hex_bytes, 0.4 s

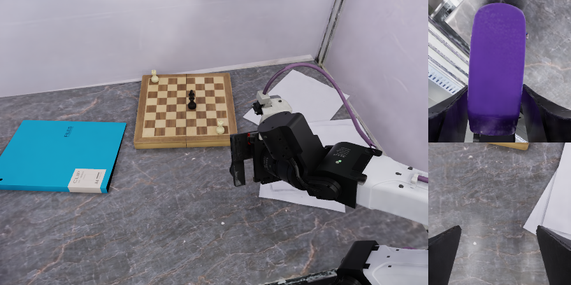R 88 564 402, -33 60 73, 94 13 32, 90. L -489 540 149, -24 97 9, 44 3 90, 55. Camera 717, 1 77 63, 100 -1 0

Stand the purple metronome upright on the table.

8008008008008008000007BF7FF8257FA7DB804D62
